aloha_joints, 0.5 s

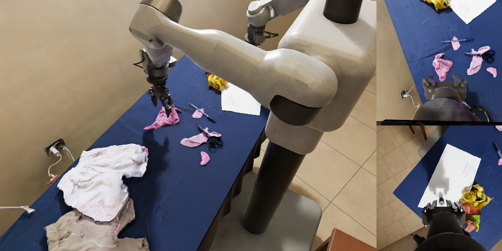R joints 41 5 -108 107 -21 14 -56, 313 -421 44, 0 -1 -100, 71 71 -1, 39. L joints -40 -88 115 -73 -57 24 40, 502 36 72, 0 0 -100, -96 29 0, 84. Camera -29 694 935, 34 -56 -75, -85 -52 0
[-0.699, -1.528, 1.999, -1.274, -0.992, 0.420, 0.706, 0.94, 0.716, 0.093, -1.880, 1.866, -0.361, 0.250, -0.983, 0.44]

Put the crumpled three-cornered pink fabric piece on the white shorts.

[-0.698, -1.527, 1.999, -1.273, -0.993, 0.419, 0.705, 0.93, 0.771, 0.032, -1.837, 1.910, -0.343, 0.287, -1.087, 0.46]
